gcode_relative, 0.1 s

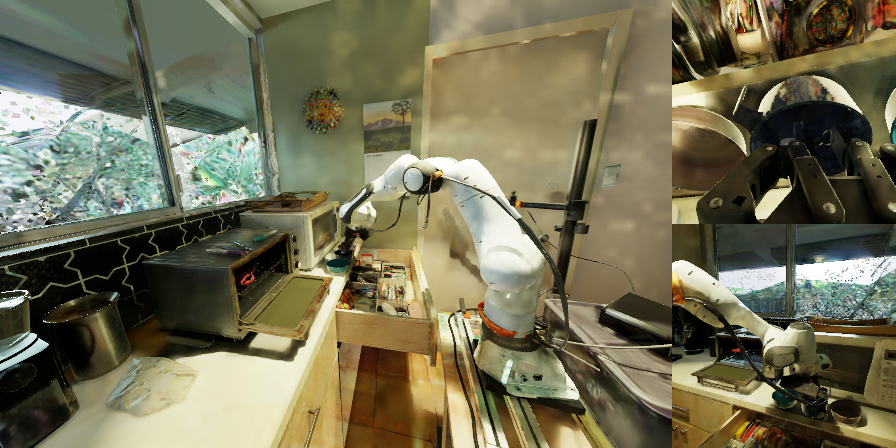R 621 -406 45, 34 -2 -94, 11 99 2, 31. Camera 239 658 480, 36 -91 -23, -93 -36 -5

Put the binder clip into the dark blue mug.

G91 G1 X0.7 Y0.1 Z-3.0 A0.0 B0.0 C0.0 S0.0
